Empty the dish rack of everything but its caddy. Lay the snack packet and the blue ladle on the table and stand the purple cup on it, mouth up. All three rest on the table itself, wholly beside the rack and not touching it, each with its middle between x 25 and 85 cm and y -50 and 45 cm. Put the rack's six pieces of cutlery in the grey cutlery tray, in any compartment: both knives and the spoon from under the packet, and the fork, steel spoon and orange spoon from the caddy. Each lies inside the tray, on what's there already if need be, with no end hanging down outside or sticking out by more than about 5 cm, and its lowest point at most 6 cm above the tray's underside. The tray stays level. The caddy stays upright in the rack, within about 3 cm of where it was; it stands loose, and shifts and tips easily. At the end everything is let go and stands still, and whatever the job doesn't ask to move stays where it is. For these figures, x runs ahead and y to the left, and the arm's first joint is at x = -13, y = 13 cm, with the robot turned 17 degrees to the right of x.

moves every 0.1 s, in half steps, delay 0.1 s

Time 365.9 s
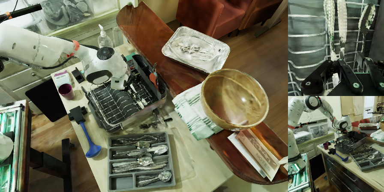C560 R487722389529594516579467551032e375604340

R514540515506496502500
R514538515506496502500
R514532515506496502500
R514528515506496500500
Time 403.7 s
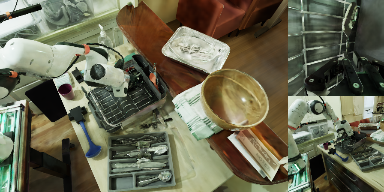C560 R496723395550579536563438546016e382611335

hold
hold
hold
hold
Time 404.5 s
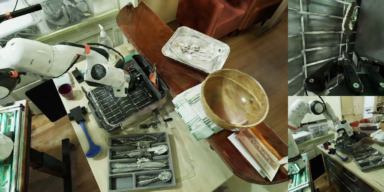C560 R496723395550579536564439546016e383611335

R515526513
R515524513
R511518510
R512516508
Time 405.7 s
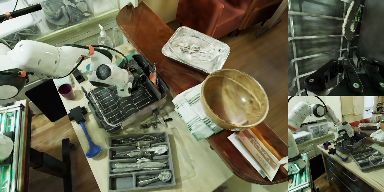C560 R500728398549579536564439546016e384617339

R501508498
R501508498497500501484
R501508498497500501484
R500506500497498501487
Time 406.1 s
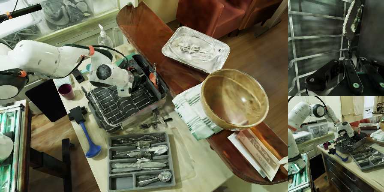C560 R500729398549580536565439547011e384618339

R500502500500500500492
R500502500500500500492
R500502500500500500493
hold
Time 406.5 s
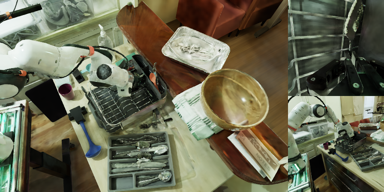C560 R500729398549580535565440547008e384618340

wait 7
R478464484
R456428467
R441386456
R430348450
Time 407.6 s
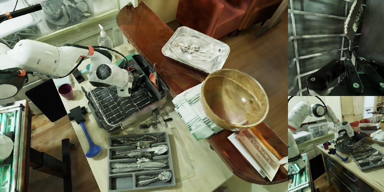C560 R499728397549580535565440547008e383615339

R437366461
R430362457499496502493
R424364448499496504493
R436382425494490506493
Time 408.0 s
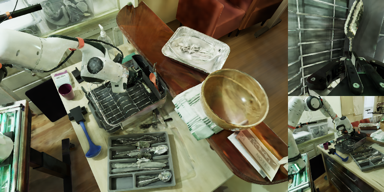C560 R495711393550579536564439547008e376602334

R443398408492484506493
R453418399489478507493
R463446392487472506493
R473464388486468506493
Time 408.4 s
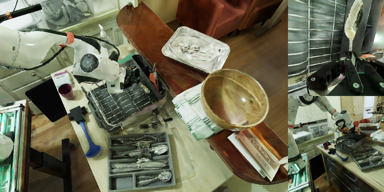C560 R492698383545582537563442552008e369592328

R479476390486466506493
R478480424489472503493
R483480429489472501493
R485478430489470501493
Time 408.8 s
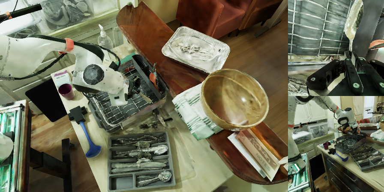C560 R492698367537586536558448563008e369589321

R490476421489466503493
R493472437493472502493
R499470430493472502493
R500474427491468501493
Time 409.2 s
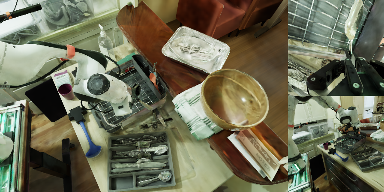C560 R491699356530589536551454572008e369589316

R503476417489464501493
R504476436492472499493
R508484435492472499493
R509492433491468501493
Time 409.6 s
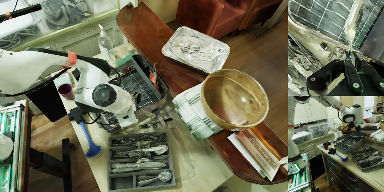C560 R492698344523591534543459580008e370589312

R512498424489464503493
R513496439494472500493
R518500437494470500493
R516504436491468501493
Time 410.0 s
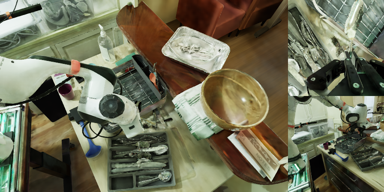C560 R492700333517593532534464587008e373591309

R518508426489464503493
R518502445494472500493
R518508443494470500493
R519514441494468500493
